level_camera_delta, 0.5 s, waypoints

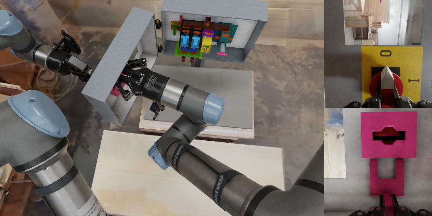R -161 559 325, -91 1 41, -41 0 -91, 13. L -229 651 353, 91 0 -41, 0 -100 1, 17. Camera 1769, -3 94 35, 100 3 0

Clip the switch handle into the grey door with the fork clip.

R500500500500500500487 L507499497500500500483
